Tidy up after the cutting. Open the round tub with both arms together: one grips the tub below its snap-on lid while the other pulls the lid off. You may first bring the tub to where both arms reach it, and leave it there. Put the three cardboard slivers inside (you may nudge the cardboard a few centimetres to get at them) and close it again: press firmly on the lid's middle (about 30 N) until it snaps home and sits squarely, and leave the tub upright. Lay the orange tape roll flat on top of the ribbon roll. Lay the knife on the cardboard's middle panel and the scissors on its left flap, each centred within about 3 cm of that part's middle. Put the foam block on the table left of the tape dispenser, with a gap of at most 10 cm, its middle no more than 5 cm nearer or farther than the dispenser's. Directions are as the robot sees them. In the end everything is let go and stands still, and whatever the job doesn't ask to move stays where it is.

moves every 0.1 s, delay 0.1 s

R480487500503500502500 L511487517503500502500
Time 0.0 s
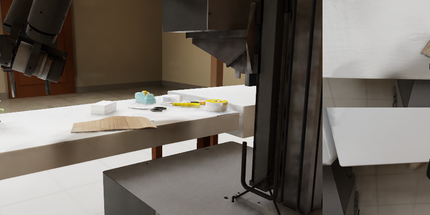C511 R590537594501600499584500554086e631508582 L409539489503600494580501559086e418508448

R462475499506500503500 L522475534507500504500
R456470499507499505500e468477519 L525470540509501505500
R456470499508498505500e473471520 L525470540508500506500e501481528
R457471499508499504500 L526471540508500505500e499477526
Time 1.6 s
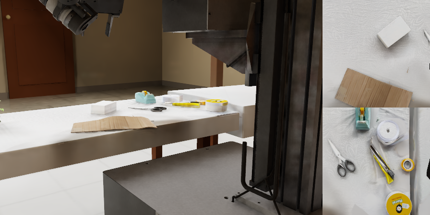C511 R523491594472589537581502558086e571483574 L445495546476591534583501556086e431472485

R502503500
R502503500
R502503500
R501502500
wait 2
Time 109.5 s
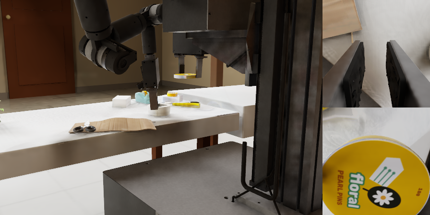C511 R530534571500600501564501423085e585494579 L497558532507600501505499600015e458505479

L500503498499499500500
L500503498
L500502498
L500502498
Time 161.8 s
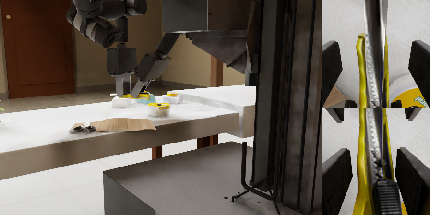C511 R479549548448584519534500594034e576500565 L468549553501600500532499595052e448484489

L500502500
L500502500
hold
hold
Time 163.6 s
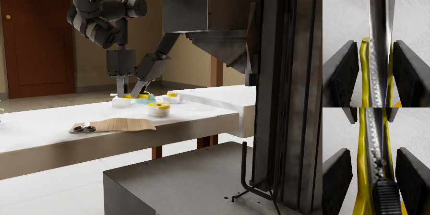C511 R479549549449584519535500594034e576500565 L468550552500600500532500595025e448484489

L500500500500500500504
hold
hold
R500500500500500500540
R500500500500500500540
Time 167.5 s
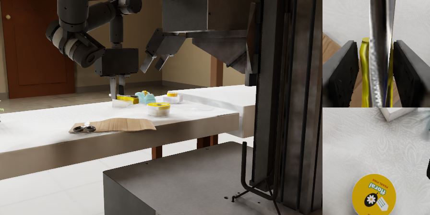C511 R492527565450580534554499584086e580497571 L465549535499600503572499569025e436497478

R505495511501505501500 L498504490501510500500
R504495509500504501500e502504498 L498503493501507501500
R504495510500504501500 L499503491500508501500
R505495511501505501500 L499504490500511500500e502512491
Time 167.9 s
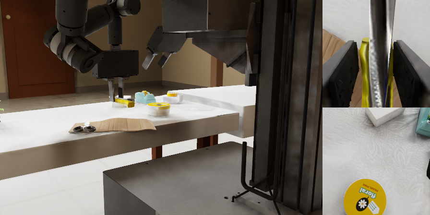C511 R494524570451578538560499580086e580497572 L465550531499600504581499559025e436501474

R506495511501505501500 L498504489500511500500e504514490
R504496508501503501500 L499504491500507500500
R504496509501503501500 L499503492500508500500
R505495511501505501500 L498503490500511501500
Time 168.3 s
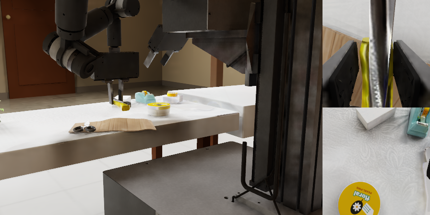C511 R496522573452577542565499576086e581498572 L465552527499600504589499546025e436505471

R505494512501505501500 L498504489501511501500e503512490
R503496508500503501500 L499503492501507500500e508513491
R504496508500504501500 L499504491500507500500
R505495510501505501500 L499505490500511500500
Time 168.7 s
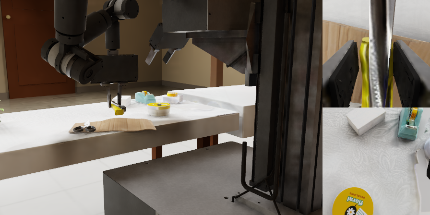C511 R498520577454576545570500572086e581497573 L464554522499600504595499533025e436509467

R505495510501504501500 L498505490500511500500
R503497507e500503497 L499503494500507500500e508510494
R502497506500503500500e499504496 L499504496500504500500e513513494
R503497507500504501500 L500507495500504500500
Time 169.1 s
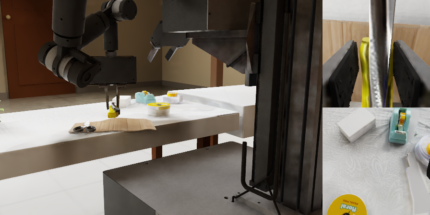C511 R500518582455575549573500568086e582497573 L463555519499600505598500519025e435511464

R504496507501503501500 L500508495500505501500
R504497507501503501500 L499506496500504500500
R501499504 L499503497e510509495
R501498503 L500504499e514510496
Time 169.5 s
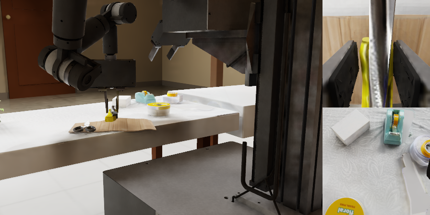C511 R501517584457574551576500565086e582498573 L463557517499600505599500514025e436513462

R502497504500502500500 L501506500
R503498505 L500505500
R502498504500502500500 L500505500
R502498504 L500505500e509506497
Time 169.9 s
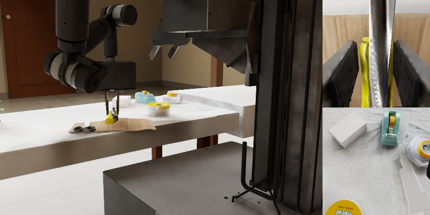C511 R502516586458574552578500563086e582497573 L463559517500600505599499514025e439516460

R501498504501501501500 L500504499e510507496
R501499504501502501500 L501504499
R502499503 L500503500
R502499502 L500503500
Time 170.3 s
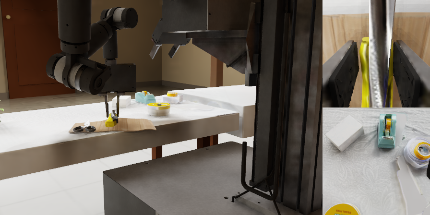C511 R502515587458573554579500561086e582497574 L463561517500600505599499513025e441518459

R501499502500501500500 L500503500
R501499502e499503496 L500502500
R501499502e499504496 L500502500e508504498
R501499502500501501500 L500503500e509505498
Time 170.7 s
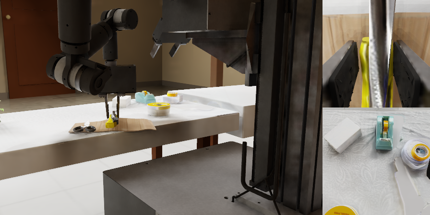C511 R503515589459573555580500560086e582497573 L463562517500600505599499513025e442518459

R501499502 L501503500
R501499502500501500500 L500502500
R501499502 L500502500
R501499502500501500500 L500502500
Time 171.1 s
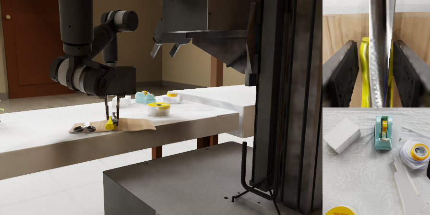C511 R503514589459573555580501559086e582498573 L463563517500600505599499513025e444519458

R501499502 L500502500
R501499502500501500500 L500503500
R501499502 L500502500
hold
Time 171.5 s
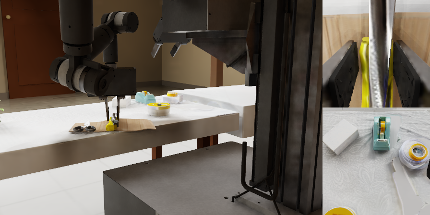C511 R504514590460573555581501558086e582498573 L463564517500600505599499514025e444520458

Le504502499
Le505502499
hold
hold
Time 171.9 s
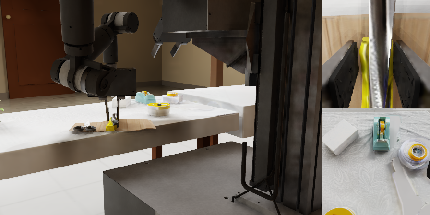C511 R504514590460573555581501558086e582498573 L463564518500600506599499513025e445520458

hold
L500500500500500500540
L500500500500500500540
L500500500500500500540
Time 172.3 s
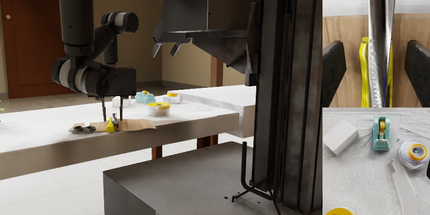C511 R504514590460573555581501558086e582498573 L463564518500600506599499513055e445520458

L499501500500500500522
L500500500500500500506
hold
hold
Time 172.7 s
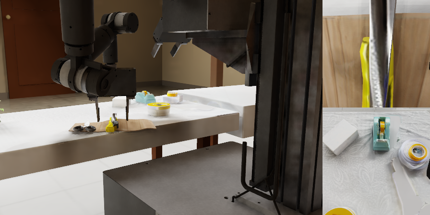C511 R504514590460573555581501558086e582498573 L463564518500600506599499513086e445520458

hold
L500477500
L500455500
L495449508503501501500
L490450516506501501500
L489450518506500501500e483472524
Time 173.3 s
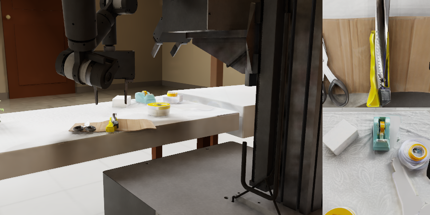C511 R504514590460573555581501558086e582498573 L462548519499600507599500513086e445514465

L489449519506500501500e478467524
L488454517506500501500
L491462513505500501500
L492466512505500501500e483473512
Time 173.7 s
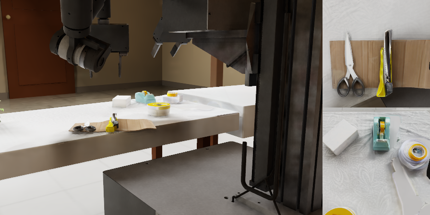C511 R504514590460573555581501558086e582498573 L457527526498599516599500513086e439502475

L493468511504500500500e478471509
L495481507
L498495502
hold
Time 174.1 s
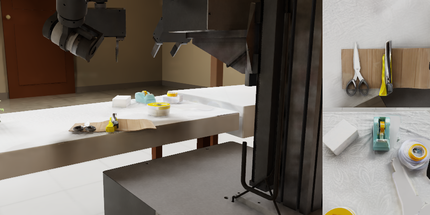C511 R504514590460573555581501558086e582498573 L454517530497598521599500513086e434493478

hold
hold
hold
hold
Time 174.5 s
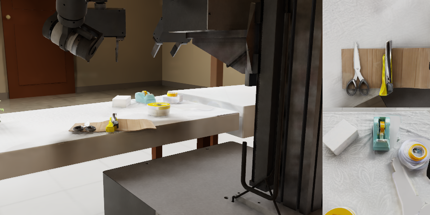C511 R504514590460573555581501558086e582498573 L454517530497598521599500513086e434493478

hold
hold
hold
hold
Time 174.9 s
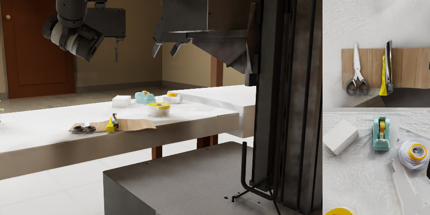C511 R504514590460573555581501558086e582498573 L454517530497598521599500513086e434493478

hold
hold
hold
hold
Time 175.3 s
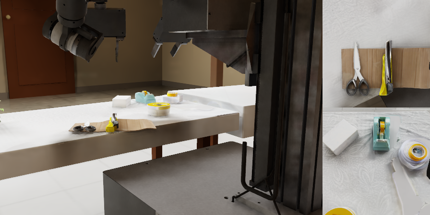C511 R504514590460573555581501558086e582498573 L454517530497598521599500513086e434493478

done
